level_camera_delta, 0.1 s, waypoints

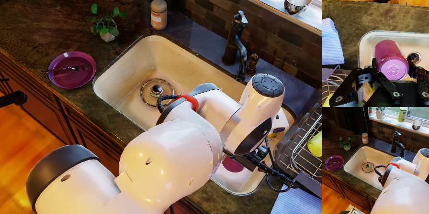R 223 917 417, 0 100 1, -80 -1 60, 62. Camera 1084, 0 85 53, 100 0 0

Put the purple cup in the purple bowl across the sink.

R448494533499504500459
